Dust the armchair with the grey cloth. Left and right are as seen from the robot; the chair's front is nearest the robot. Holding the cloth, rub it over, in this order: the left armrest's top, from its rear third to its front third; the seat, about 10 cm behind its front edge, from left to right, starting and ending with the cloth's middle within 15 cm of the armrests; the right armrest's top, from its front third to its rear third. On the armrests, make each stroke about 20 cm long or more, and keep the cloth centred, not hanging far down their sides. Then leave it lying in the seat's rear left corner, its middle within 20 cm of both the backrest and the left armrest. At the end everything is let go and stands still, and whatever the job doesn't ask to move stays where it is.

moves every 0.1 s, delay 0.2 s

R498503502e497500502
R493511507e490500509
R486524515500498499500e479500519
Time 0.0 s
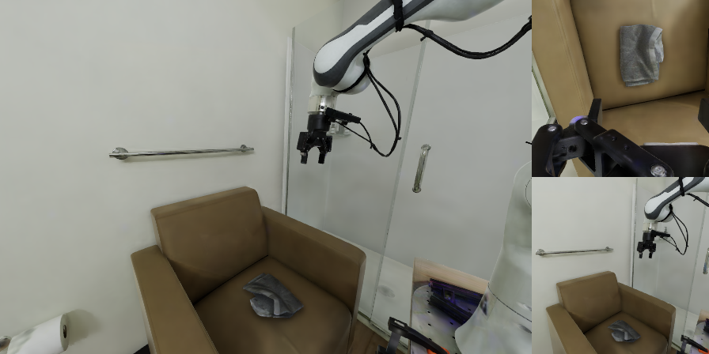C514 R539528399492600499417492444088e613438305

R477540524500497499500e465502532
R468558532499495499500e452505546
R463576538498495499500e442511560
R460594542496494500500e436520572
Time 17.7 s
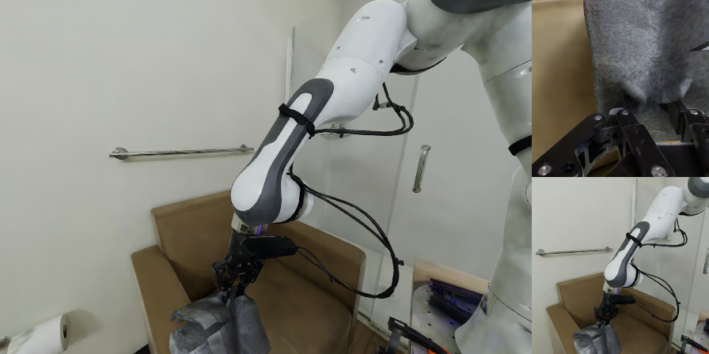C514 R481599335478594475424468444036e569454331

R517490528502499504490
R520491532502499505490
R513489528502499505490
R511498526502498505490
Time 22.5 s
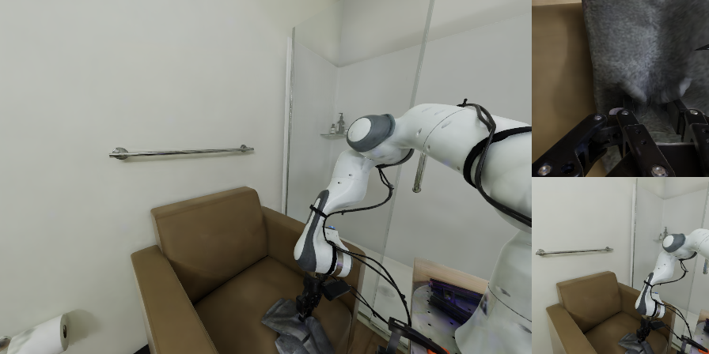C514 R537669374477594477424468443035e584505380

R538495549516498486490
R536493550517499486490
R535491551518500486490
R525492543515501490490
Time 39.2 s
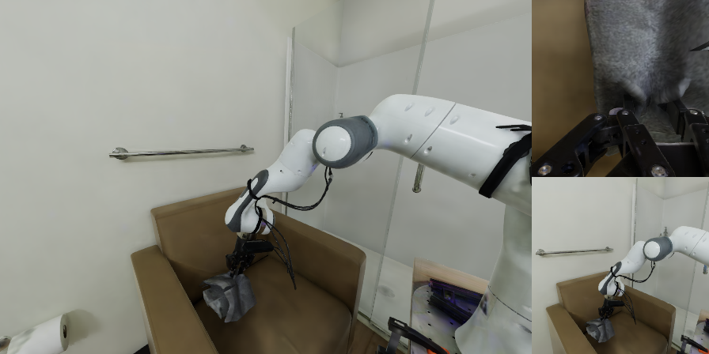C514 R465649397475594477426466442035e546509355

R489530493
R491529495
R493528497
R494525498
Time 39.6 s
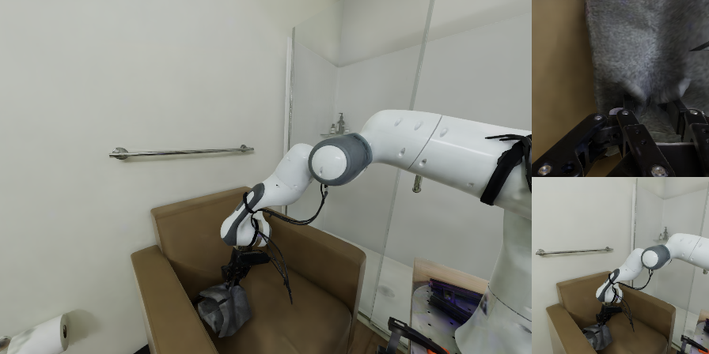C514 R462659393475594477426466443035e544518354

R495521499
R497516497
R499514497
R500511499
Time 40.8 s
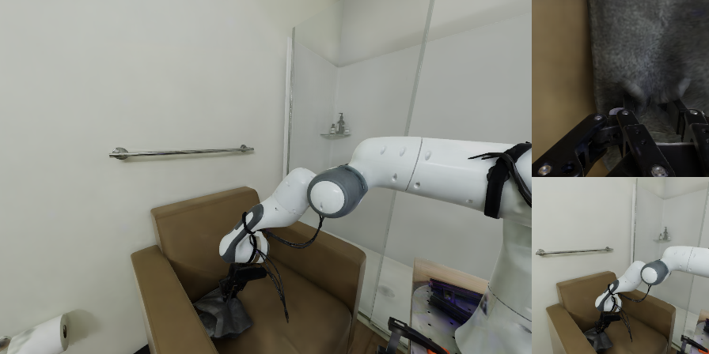C514 R459673393472594478425465444035e544534352

R504497497499497497490
R504497497499497497490
R504497498499497497490
R504498499499498497490
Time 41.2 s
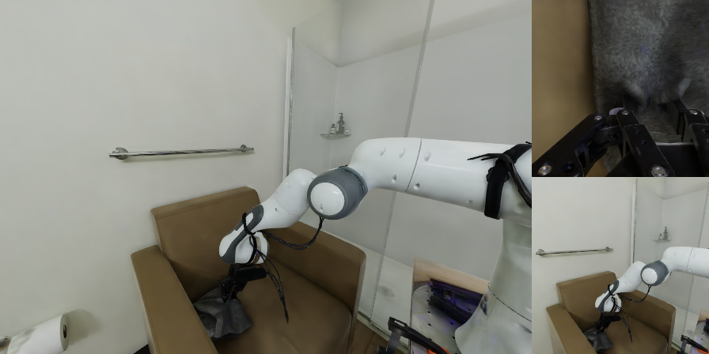C514 R459673393473594477426465443035e544534352

R504498500
R504499501
R503499501
R502499500
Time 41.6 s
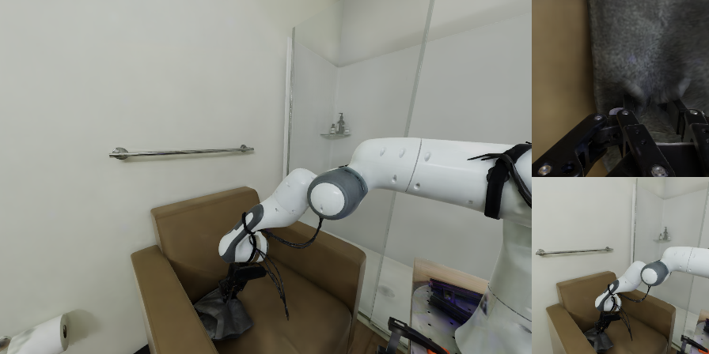C514 R459672392475594476426466442035e544534352

hold
hold
hold
hold
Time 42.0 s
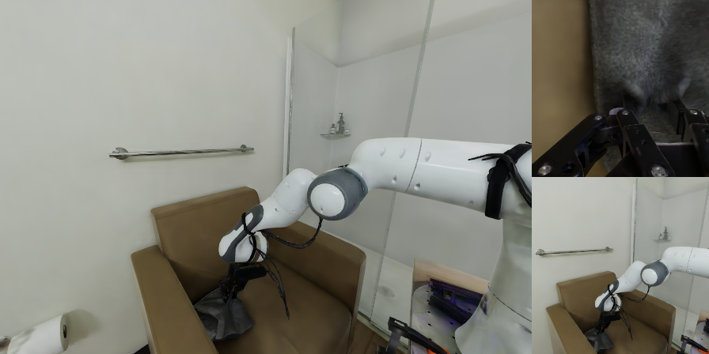C514 R460672393476594476426466442035e544534352

hold
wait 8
R500500500500500500526
R500500500500500500527
R500500500500500500526
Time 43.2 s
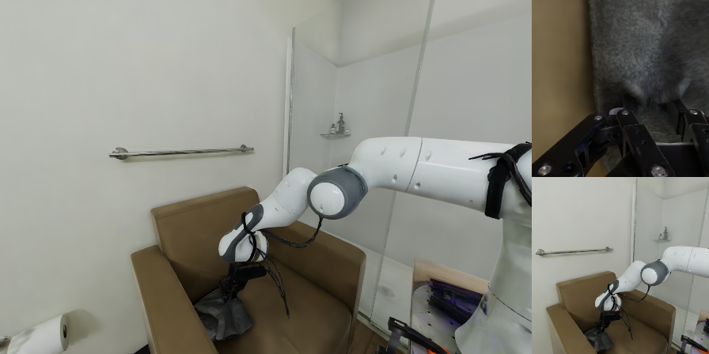C514 R460672392476594476426466442035e544534352

R500500500500500500518
R500501500500500500510
hold
hold
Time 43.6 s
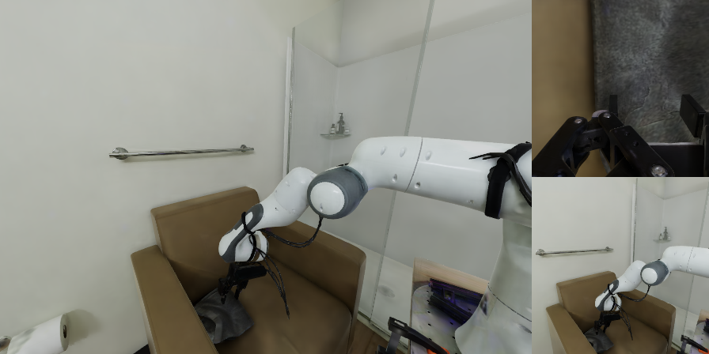C514 R460672393476594476426466442061e544533352

hold
hold
hold
hold
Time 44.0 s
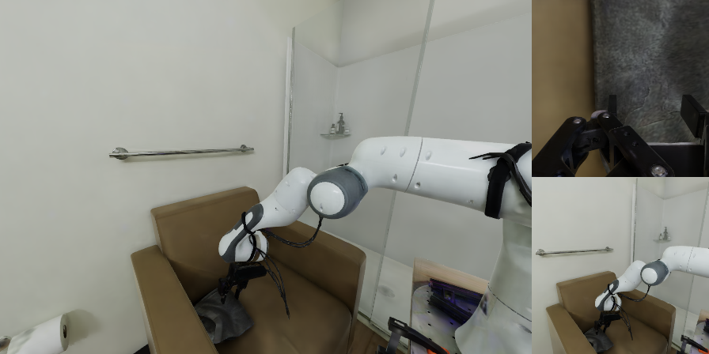C514 R460672392476594476426466442061e544533352

hold
hold
R500476500500500501527
R501452500500500501527
R504429497500500501523
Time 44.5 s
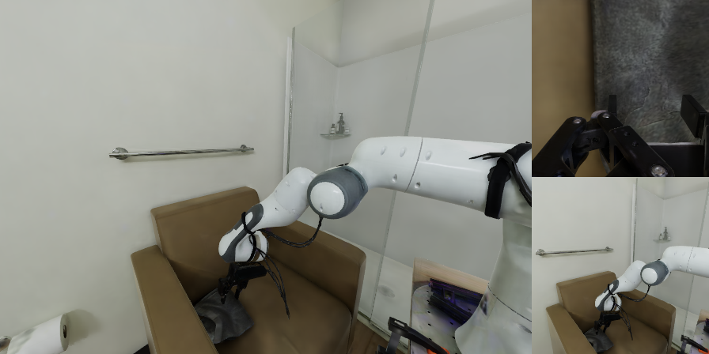C514 R460672392476594476426466442064e544530352

R507414493500501501515
R514409487500501500506
R516433486
R521436482
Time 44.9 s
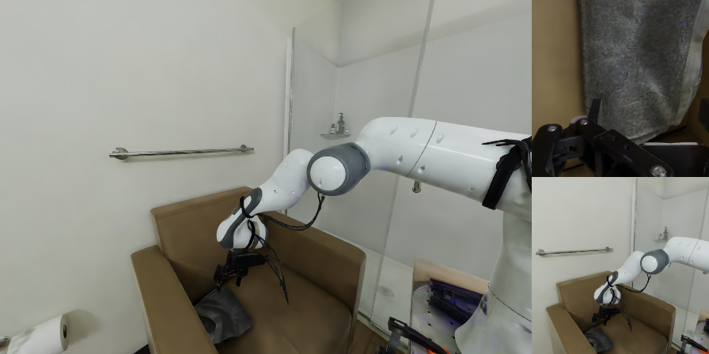C514 R459652393476594476426467441087e544515352

R522436481
R522429480
R516443485
R511461489
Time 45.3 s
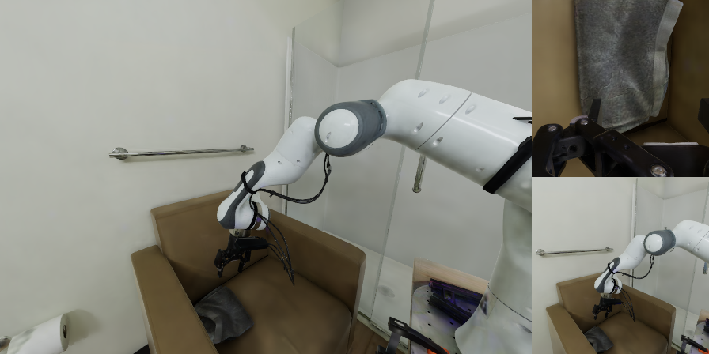C514 R463634389478594476426467441087e546496350

R507481492
R504494495
hold
R495501501501500503500
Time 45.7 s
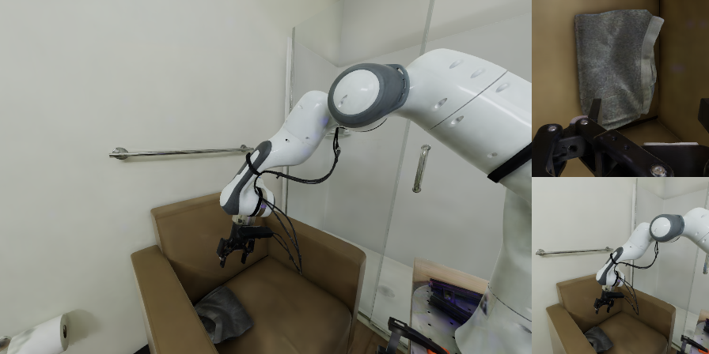C514 R467624386478594476425468442087e550485347

R493499502501499503500
R493498503
R495498503
R496499503
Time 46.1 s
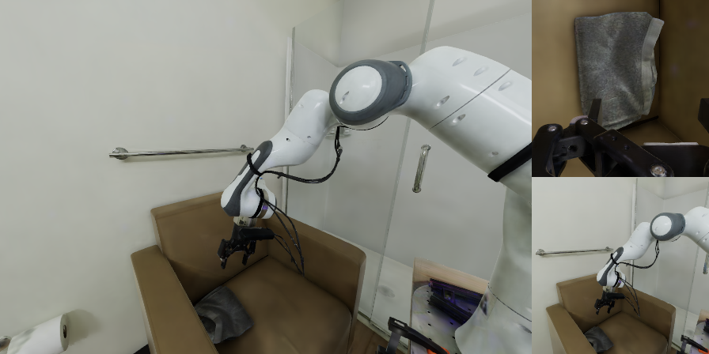C514 R467625386476594477425467442087e550484347

R497499503
R496500502
R497500501
R497501500
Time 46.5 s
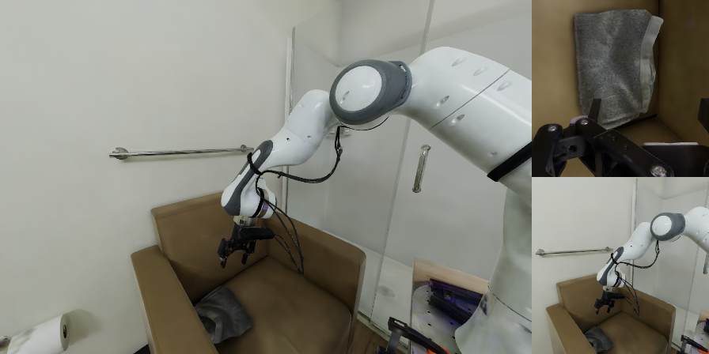C514 R467624386476594477426467442087e550484348

R498501500
R499502500
R500502500
R500503500
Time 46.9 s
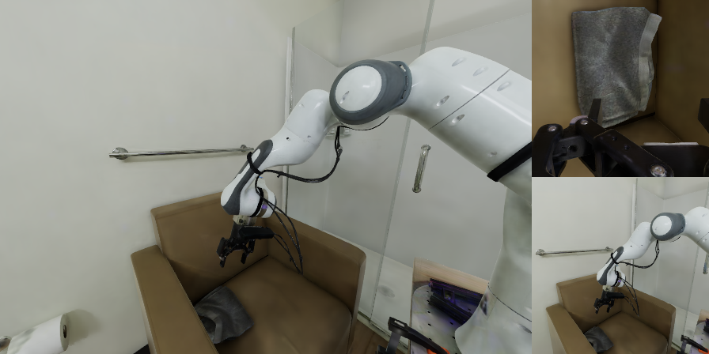C514 R466624386475594477426466442087e550484348

R500503500
R500503500
R500502500
hold
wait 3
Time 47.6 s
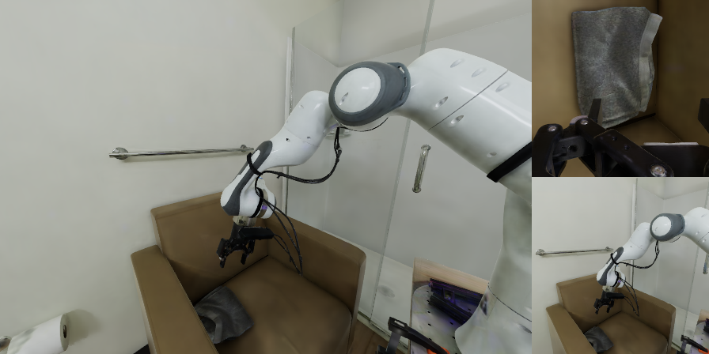C514 R466625386475594477426466442087e550485348

hold
hold
hold
hold
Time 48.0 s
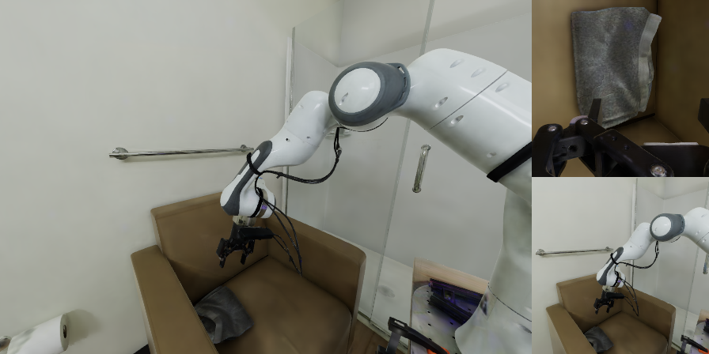C514 R466625386475594476426466442087e550485348

hold
hold
hold
hold
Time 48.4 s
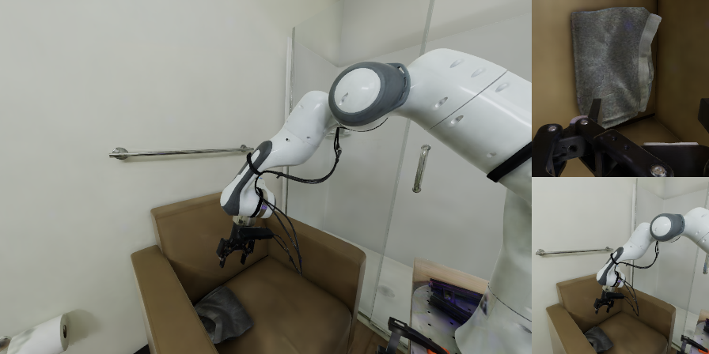C514 R466625386475594476426466442087e550485348

hold
hold
hold
hold
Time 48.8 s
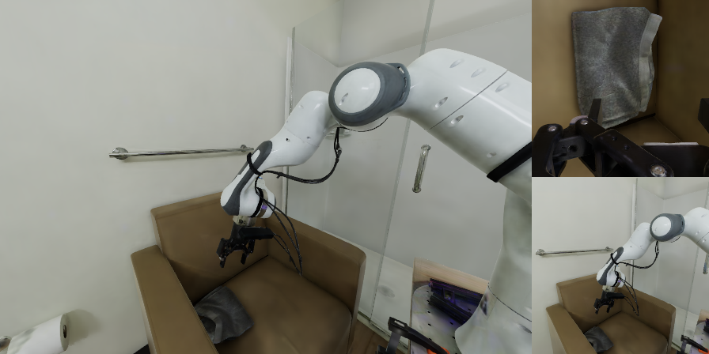C514 R466625387475594477426466442087e550485348

done
